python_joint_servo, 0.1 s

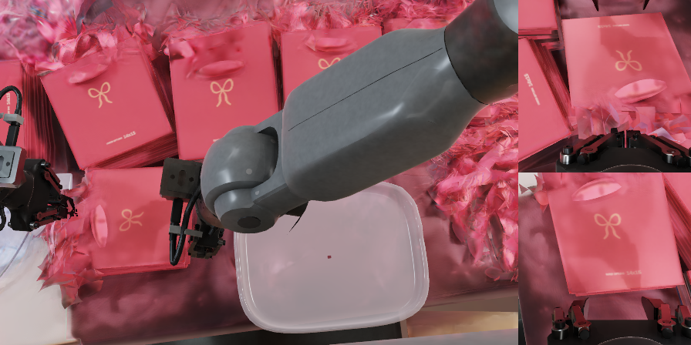R joints 37 82 -105 108 108 -28 17, 314 81 63, 5 25 -97, 98 -18 0, 63. L joints 134 35 -59 -103 -33 6 33, 343 246 59, -6 -33 -94, -98 19 0, 4. Camera 112 13 1066, 26 -2 -97, -9 -100 0
right.servo_j([0.651, 1.424, -1.829, 1.891, 1.893, -0.496, 0.303])
right.gripper.move(0.063)
left.servo_j([2.347, 0.612, -1.023, -1.798, -0.579, 0.109, 0.581])
left.gripper.move(0.004)

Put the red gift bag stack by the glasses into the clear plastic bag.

right.servo_j([0.605, 1.427, -1.809, 1.870, 1.882, -0.531, 0.323])
right.gripper.move(0.062)
left.servo_j([2.372, 0.622, -1.028, -1.796, -0.574, 0.127, 0.560])
left.gripper.move(0.003)
